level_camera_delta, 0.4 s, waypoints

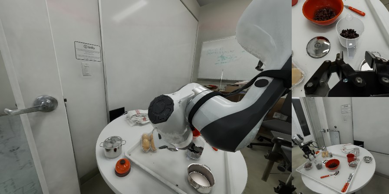R 199 328 384, 48 72 49, 69 3 -72, 50. Camera 436, 1 24 97, 100 -2 0

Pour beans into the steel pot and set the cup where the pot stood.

R500494497499498495501
